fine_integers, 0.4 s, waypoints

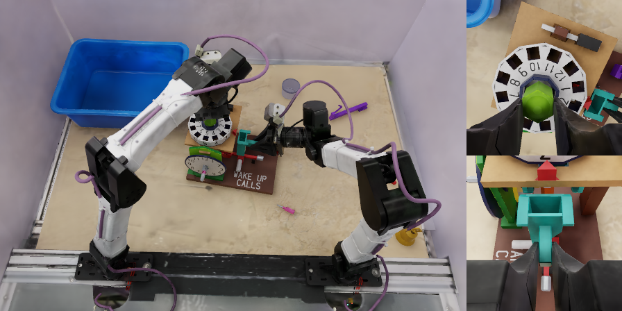R 329 -62 127, 14 95 -26, 99 -15 -2, 12. L 353 59 234, 54 14 -83, 19 -98 -4, 30. Camera -158 -1 963, 47 0 -88, 2 -100 2
32946,-6209,12728,-15337,-12976,-11575,1186,35319,5943,23447,-29097,-2636,-8711,2984

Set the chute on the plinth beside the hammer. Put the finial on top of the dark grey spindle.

33716,-5814,12905,-15430,-12997,-11813,0,35183,6081,23251,-29172,-2637,-9287,1626
